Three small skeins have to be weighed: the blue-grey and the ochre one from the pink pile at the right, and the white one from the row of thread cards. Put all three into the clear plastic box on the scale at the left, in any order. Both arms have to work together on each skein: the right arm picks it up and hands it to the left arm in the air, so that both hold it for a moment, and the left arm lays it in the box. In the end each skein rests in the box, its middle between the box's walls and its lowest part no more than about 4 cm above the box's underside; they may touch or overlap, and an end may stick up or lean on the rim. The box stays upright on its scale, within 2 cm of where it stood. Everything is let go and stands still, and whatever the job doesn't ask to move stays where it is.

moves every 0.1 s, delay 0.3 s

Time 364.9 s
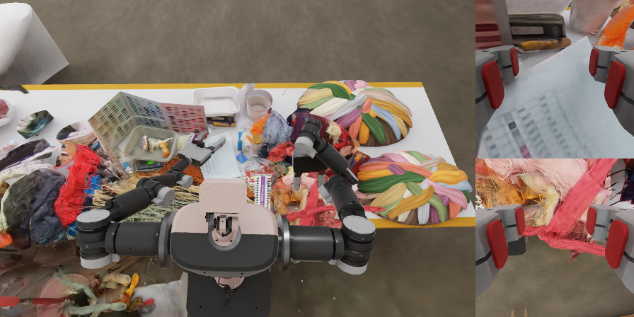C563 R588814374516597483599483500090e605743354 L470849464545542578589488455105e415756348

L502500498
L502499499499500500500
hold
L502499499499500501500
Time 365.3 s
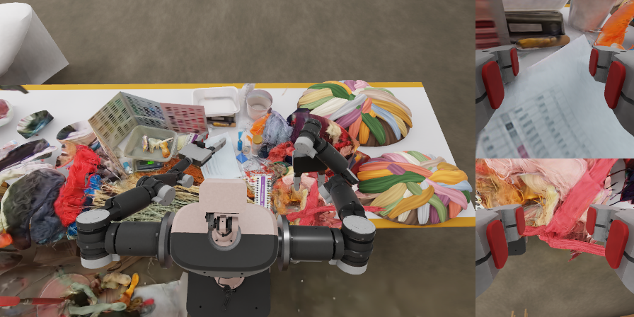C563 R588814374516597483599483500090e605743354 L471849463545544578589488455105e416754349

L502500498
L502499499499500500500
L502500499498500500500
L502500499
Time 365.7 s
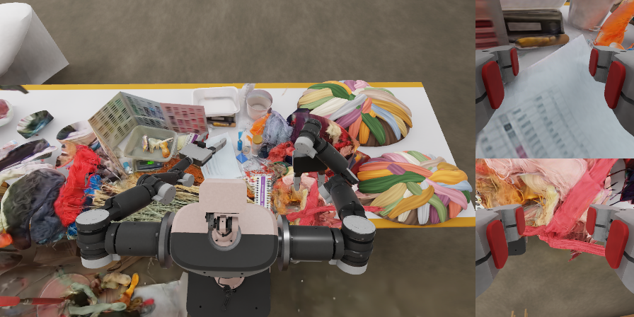C563 R588814374516597483599483500090e605743354 L472849462544546577589488456105e417752350

L502499499499500501500e496496502
L502500498
L501497501
L501500499
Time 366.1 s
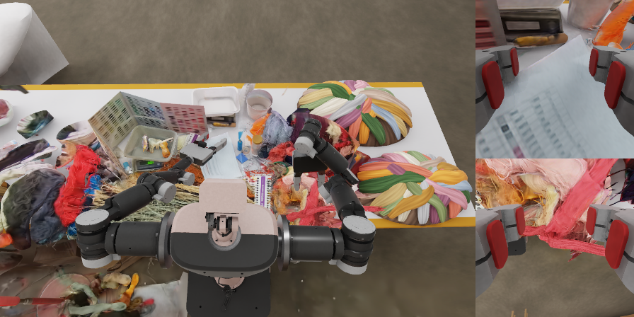C563 R588814374516597483599483500090e605743354 L473850461544548576589489455105e417750351

L502501498499500501500
L502500498
L502498499
L502500498499500500500
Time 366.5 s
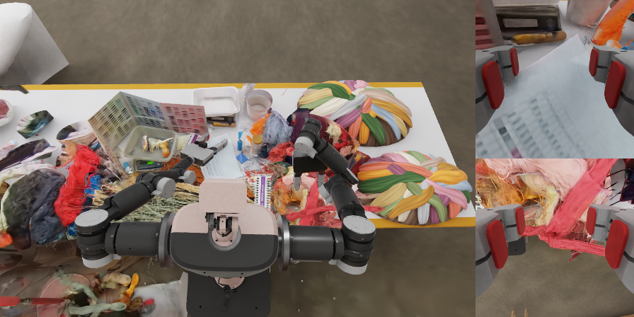C563 R588814374516597483599483500090e605743354 L473850461544549576589488456105e416749351

L502500498
hold
hold
hold
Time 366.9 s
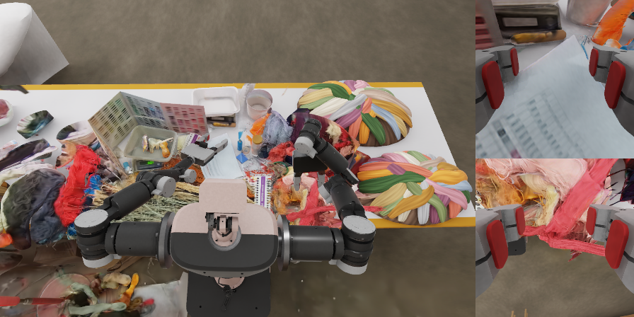C563 R588814374516597483599483500090e605743354 L474849460543550575589488456105e417747352

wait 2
L501498499
L500495499
L500492499
L500491498
L500483499
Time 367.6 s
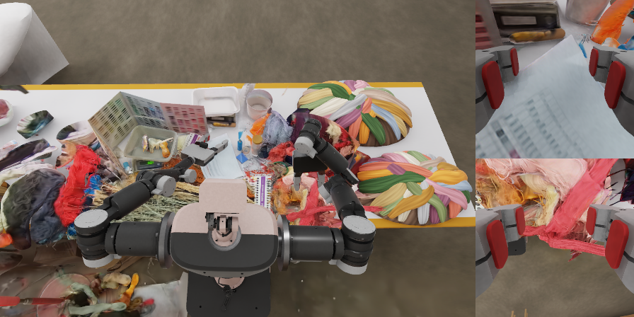C563 R588814374516597483599483500090e605743354 L474849459543550575589489456105e417745352

L499475499
L492470498
L486470494
L481469492e485461509
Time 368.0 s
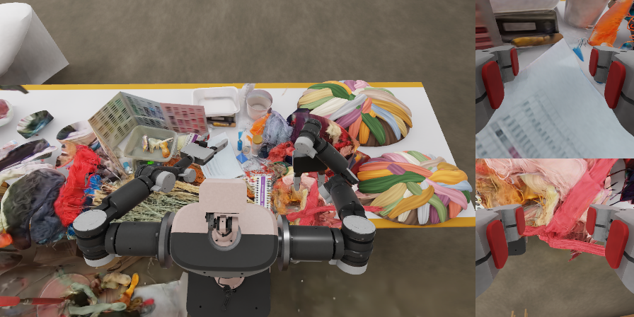C563 R588814374516597483599483500090e605743354 L474842458543550575589488456105e417736355

L476469490e509463501
L485480496
L497494499501502502500
hold
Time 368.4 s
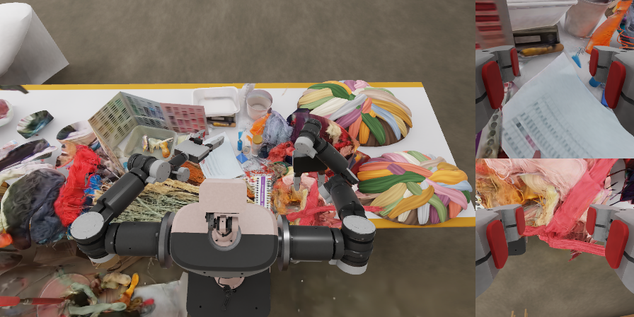C563 R588814374516597483599483500090e605743354 L466829455543550575589486457105e417724358

hold
hold
hold
L497505499499500501500
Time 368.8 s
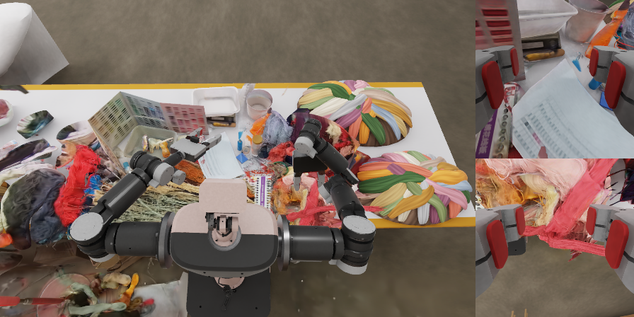C563 R588814374516597483599483500090e605743354 L465828455544550575589488456105e420720357

L495511498498500502500
L494513497498499503500
L494512497498499503500
L494512497498499503500
L493512497498499502500
L495512497497500502500e496502501
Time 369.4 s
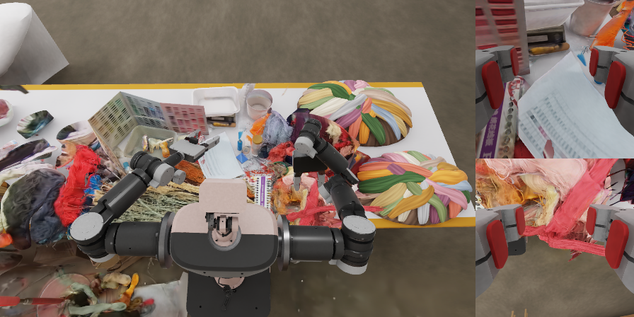C563 R588814374516597483599483500090e605743354 L463832454541553574590490457105e420720357

L495510498498500502500
L495510498499499502500
L495512497498499502500
L495513497498499502500
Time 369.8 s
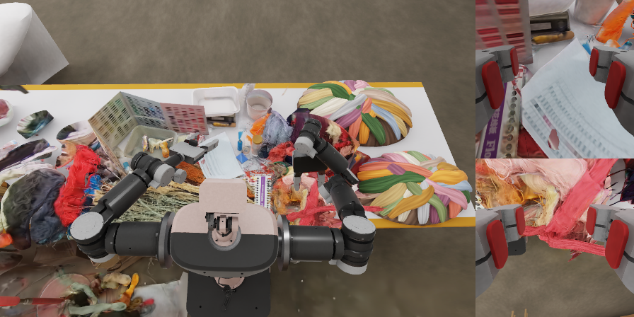C563 R588814374516597483599483500090e605743354 L460837452539557572590492458105e420722357

L495512498498499502500
L496512497498500502500
L498513499e493508501
L499514500
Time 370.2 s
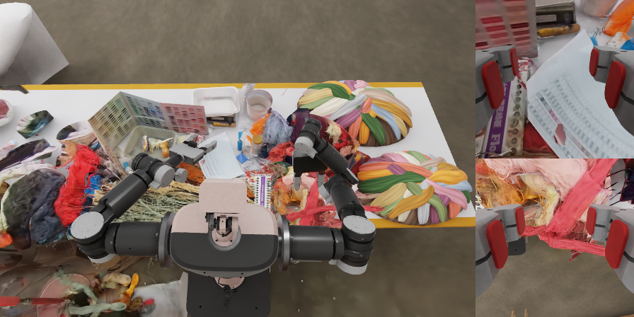C563 R588814374516597483599483500090e605743354 L458842452536560572591493460105e420724357

L499513500
L500512499
L500512499
L500511500
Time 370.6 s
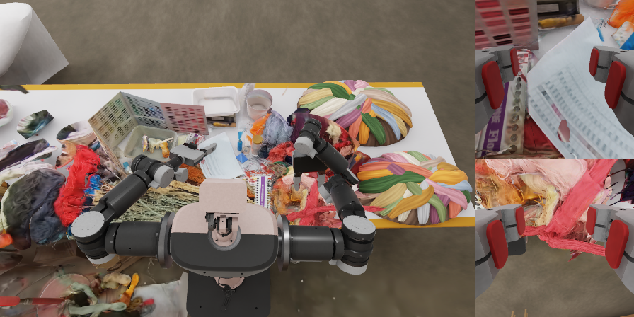C563 R588814374516597483599483500090e605743354 L457848452535561571591494460105e418728357

L500507500
L504502501
L507500502
L507500502e497501500
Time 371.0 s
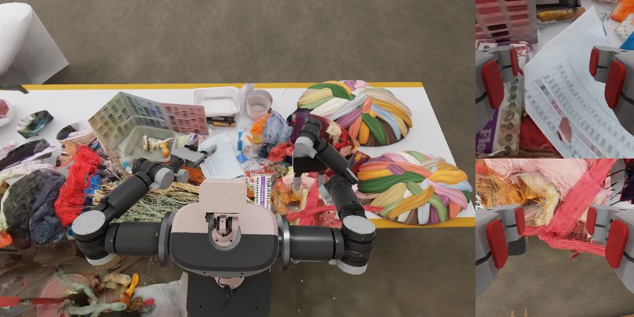C563 R588814374516597483599483500090e605743354 L457852452535561571591494460105e418732357

L506500502e496501500
L505499503
L505499503
L505500502
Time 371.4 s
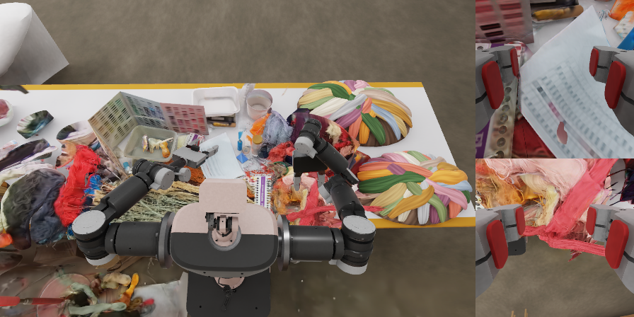C563 R588814374516597483599483500090e605743354 L460853452535562570591495459105e418733356

L504501501
L504500501
L504500501
L504500502
